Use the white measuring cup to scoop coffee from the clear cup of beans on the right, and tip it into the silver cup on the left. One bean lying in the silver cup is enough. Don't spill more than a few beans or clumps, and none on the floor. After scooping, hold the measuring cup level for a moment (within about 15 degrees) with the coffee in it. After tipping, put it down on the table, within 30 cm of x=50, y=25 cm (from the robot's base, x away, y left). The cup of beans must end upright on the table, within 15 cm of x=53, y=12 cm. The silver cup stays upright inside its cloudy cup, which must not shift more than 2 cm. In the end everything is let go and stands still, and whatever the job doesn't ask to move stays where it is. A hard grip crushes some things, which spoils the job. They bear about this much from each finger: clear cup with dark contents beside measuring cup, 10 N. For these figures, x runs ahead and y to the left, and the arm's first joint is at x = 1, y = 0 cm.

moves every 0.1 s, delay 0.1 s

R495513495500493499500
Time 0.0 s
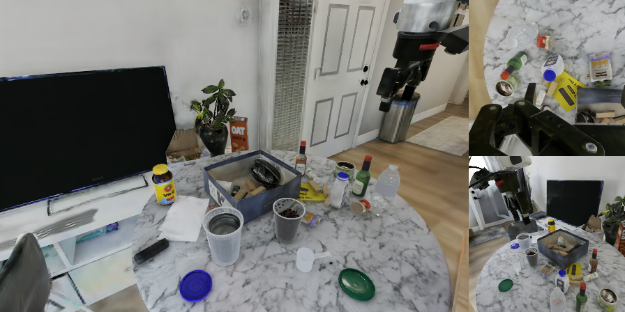C527 R599542394508598516414515451088e664461287

R489526490500486499500
R489527490500486499500
R487533488501482498500
R487535487501480498500
R490529490501482498500
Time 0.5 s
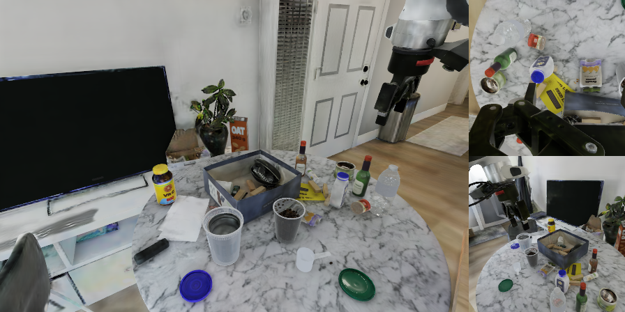C527 R595550390506598517422515440088e665461288

R489532490501481497500
R488535490502479497500
R490529493502482497500
R489533491502481496500
R487535490501479496500
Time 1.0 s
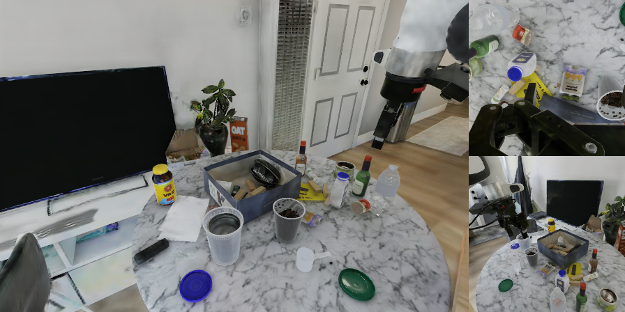C527 R590562385504598519437517424088e665461290

R489529492501482497500
R488533491501481497500
R486535490502479497500
R489530492502482497500
R487533490501481497500
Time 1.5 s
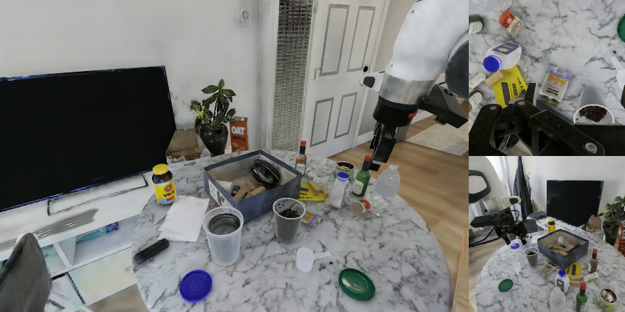C527 R585574381502598520456519412088e663460294

R486536490501479497500
R488530492501482497500
R487534491501481497500
R485537490501479497500
R487531492501482497500
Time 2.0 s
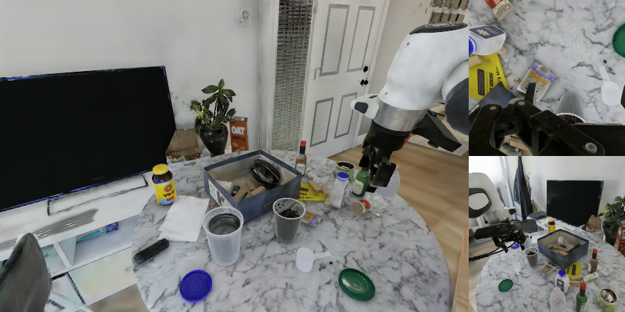C527 R581585376499598521476520405088e658458300

R486535490501481497500
R484537489501479497500
R486531491501482498500
R486536490499482499500
R485539490498482500500
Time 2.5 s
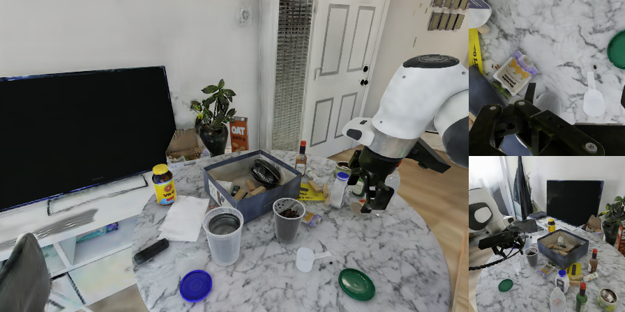C527 R576597372496598522498522402088e649457308

R488532493499485500500
R488536494497486503500
R487540495496486506500
R491532499497490505500
R494534500495492506500
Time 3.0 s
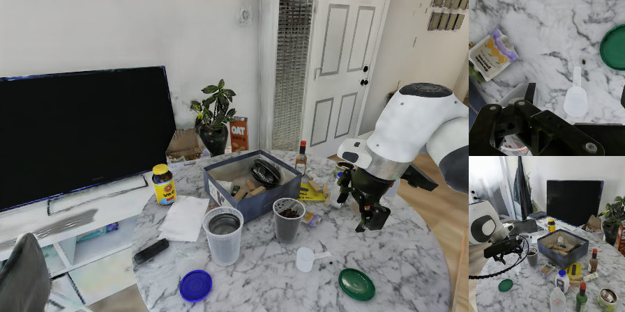C527 R571609367489598518514519403088e638459318

R494532502495493507500
R493531502495494508500
R495524501496495506500
R496522502495497507500
R494518503495498507500
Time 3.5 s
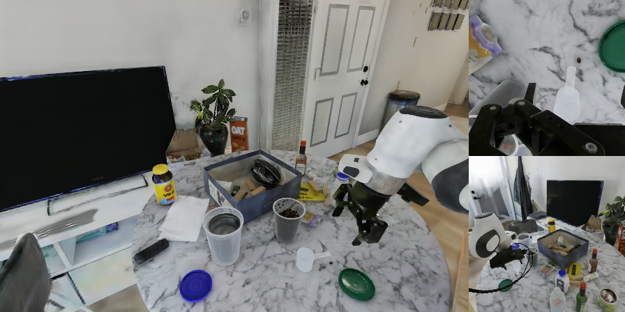C527 R570619366480597511519515403088e629463330

R493516503495498507500
R493515503496498507500
R492514503496498506500
R492513502496497506500
R492512502496497506500
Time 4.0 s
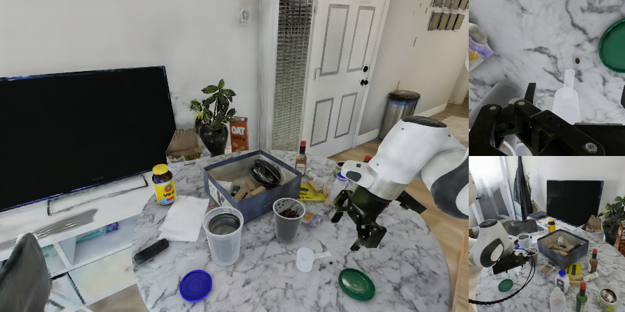C527 R569624366473596506518511402088e628467340

R492511503497498506500
R493509503498498505500
R494506502499498503500
R495503502499498502500
R496501504
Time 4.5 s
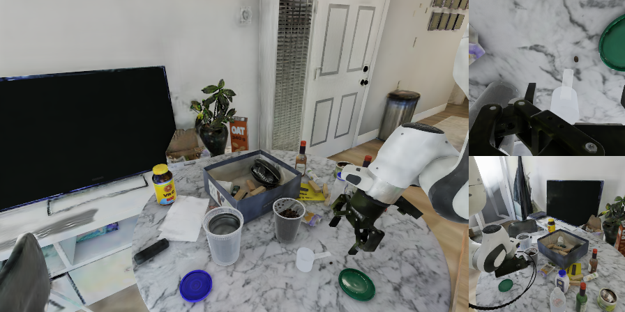C527 R568627365469595502518508402088e628471347

R497500504
R497500504
R497501503
R498501501
hold
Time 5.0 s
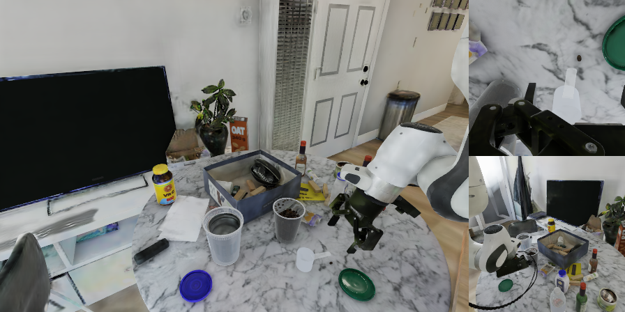C527 R568627366468595502519509402088e628471348

hold
hold
hold
hold
hold
R494507499496499505460
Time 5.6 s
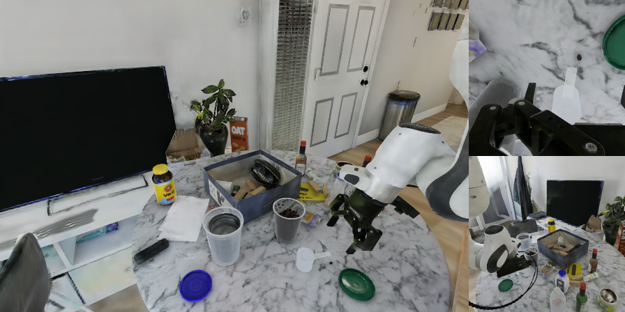C527 R567627366468595502519508402088e629472350

R488514498492499510460
R484523499490500513460
R483529499489502512460
R484527498491502509468
R483525496494501506477
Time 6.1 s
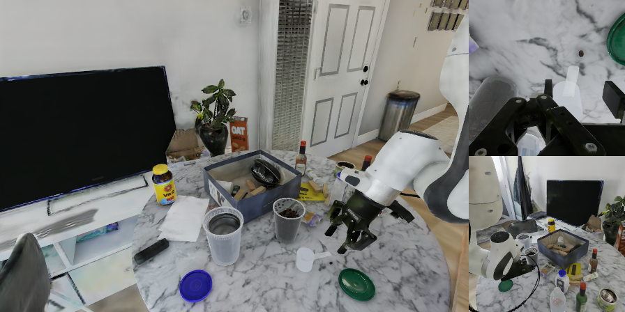C527 R565631366459591495520503402052e632479360

R484520496497500504487
R487517497498500503500
R491515498
R495513500
R497512501
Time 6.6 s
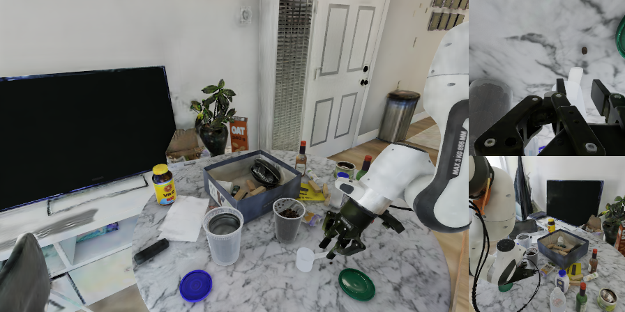C527 R560637365453588490519499402034e632488369

R497513501
R497513501
R497514500
R498512500
R499510501
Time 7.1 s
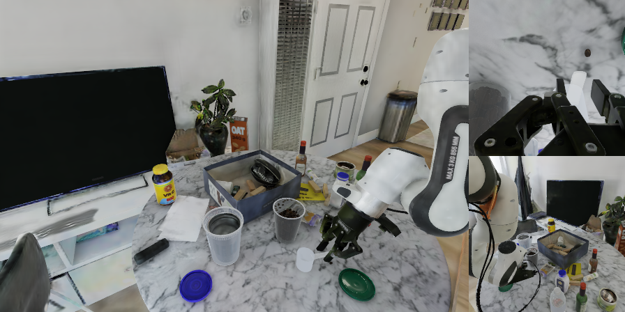C527 R559640365453587490520499402034e630491371

R501508502
R502506502
R502505502
R502505502
R501504501
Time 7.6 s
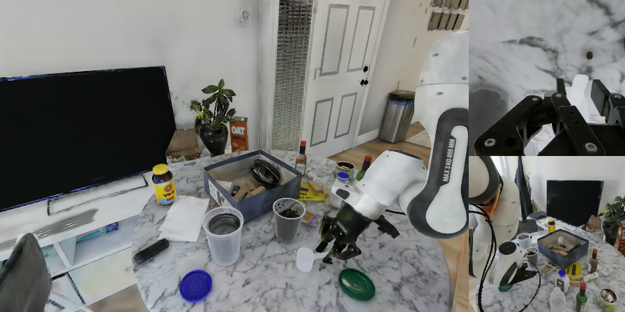C527 R558641365453588490519499402034e629492372

R501503500
hold
hold
hold
hold
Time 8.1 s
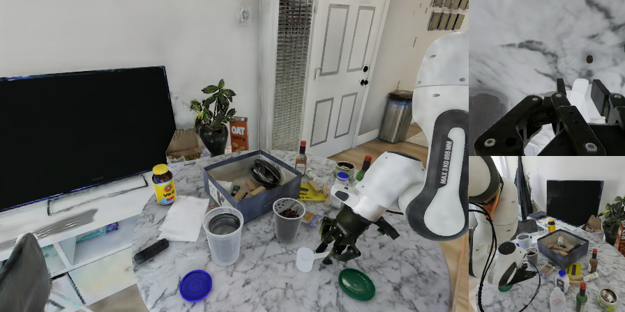C527 R558642365454588491519500402034e627492371

hold
hold
R500499500500500500467
R500499500500500500467
R500499500500500500469
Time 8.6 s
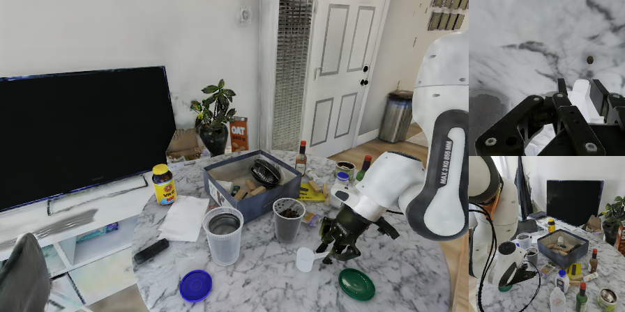C527 R559642365454588491519500402027e627492371

R500499500500500500479
R500499500500500500486
R500499500500500500486
R500499500500500500486
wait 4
R500488500505500494490
R501477501511500489490
R501462500516500483490
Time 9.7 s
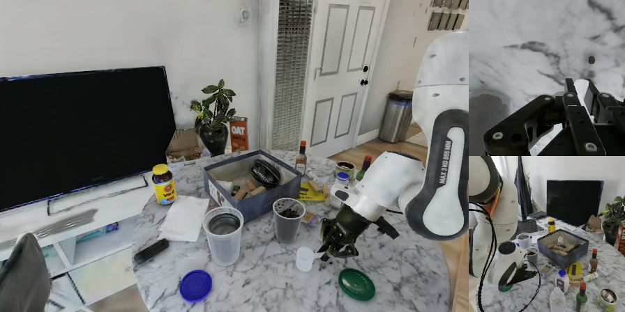C527 R559642366455589492518501402015e625490368

R502448497519500480490
R503437495520500478490
R505431496520500479490
R507431496520501479490e504451346
R509433496520502478490e510469341
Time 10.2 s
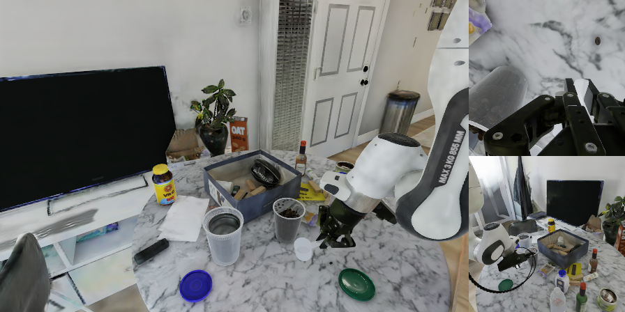C527 R557629367475596513521518404015e612473337

R507433497522502476490e511485332
R501427497525503475490e513500320
R492427497523502479490e517501334
R482424499522501484490e521502348
R472422501521500490490e526501364
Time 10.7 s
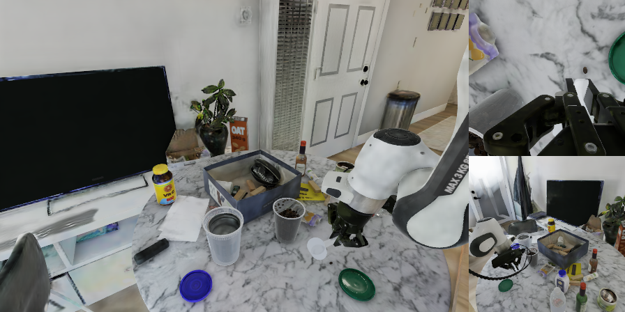C527 R567628366495598520524521405015e609469315

R463421502520500495490e531500381
R459425502517500499490e534499400
R461434500514501501490e533499420
R467437499516503497490e527511413
R477444501519504491490e518525410
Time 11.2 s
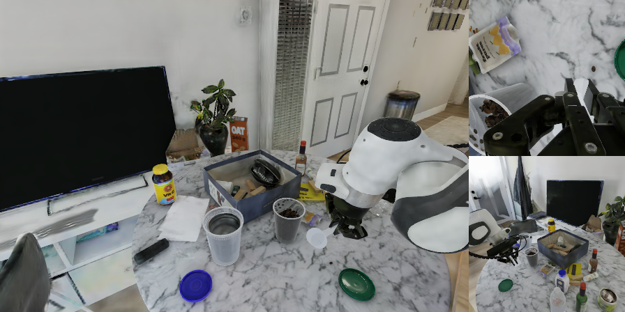C527 R563615367502594533529531409015e611470291

R486455506522505486490
R492461513525505482490
R495467519527505481490
R494470522528505480490
R492475522528505480490
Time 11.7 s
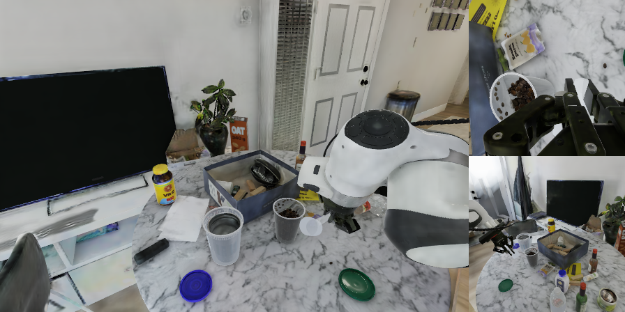C527 R558602366516585550533543416015e614480266

R490478522527505479490
R487481524527505479490
R484482525527506479490
R482484526527505480490
R479486526527505480490
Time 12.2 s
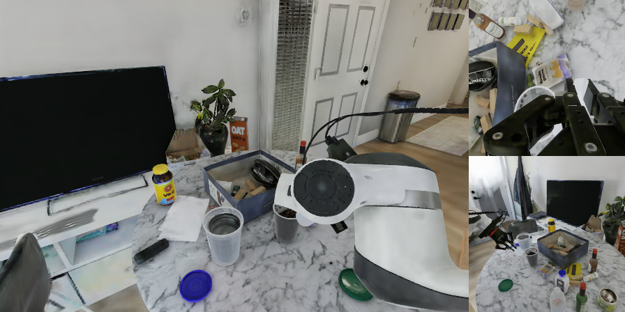C527 R554597370536563569543555428015e606499253

R478488525526504480490e462566499
R478490523526504480490e463565505
R482491518520504486490
R483492516519503488490
R484490513517503489490
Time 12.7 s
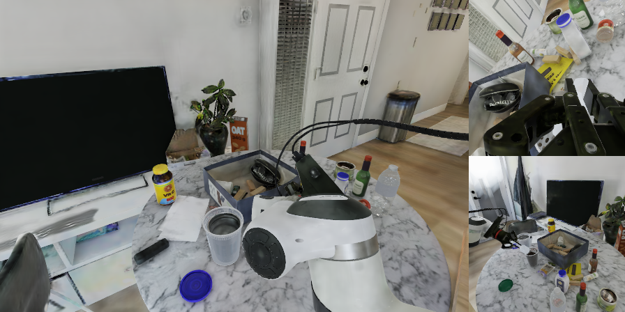C527 R549596376549536580555559440015e596518251

R484490511517503489490
R486491509515503491490
R487493508515502492490
R488495508515502491490
R488496507516502491490
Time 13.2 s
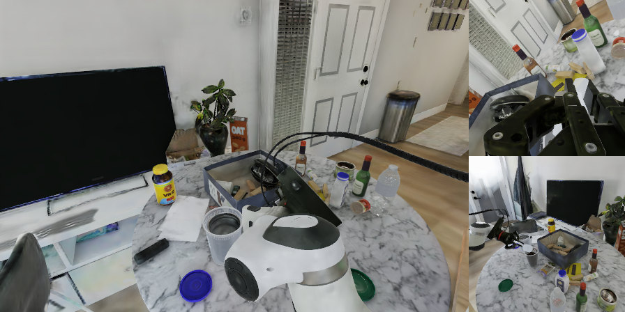C527 R546596380553519583561558447015e591530253

R488497506516502491490
R490495505513502494490e486517515
R491494504510501497490e489507513
R493492502508501499490
R494491500506501501490
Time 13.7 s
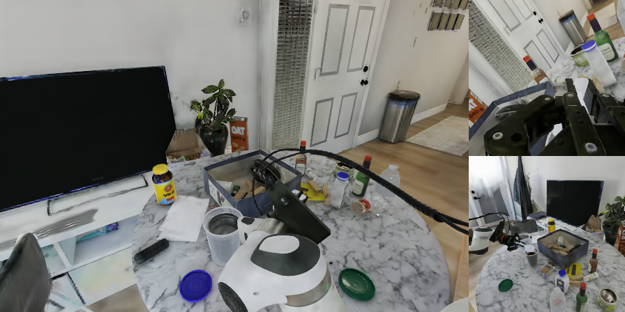C527 R544598382555505584567557453015e588538256

R495490499505502501490
R496491498505502502490
R497494499503501502490
R498497500
hold
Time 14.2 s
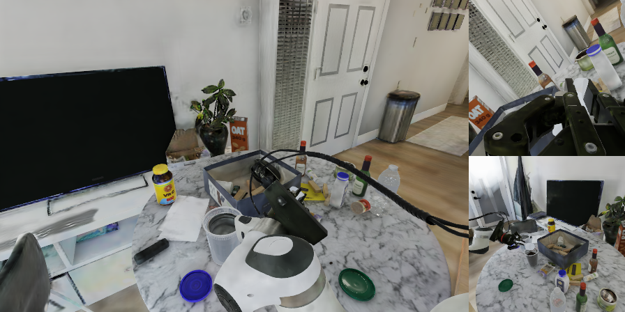C527 R543595382555501584566560455015e587538257

R501501498
R502501498
R501501498
hold
hold
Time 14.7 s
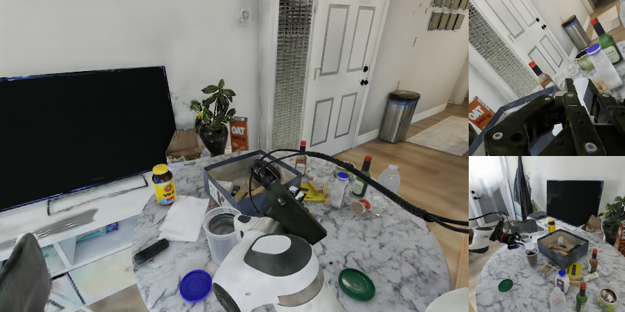C527 R542595381555502583566561455015e586537258

R502500501
R502500501
R502500501
hold
hold
hold
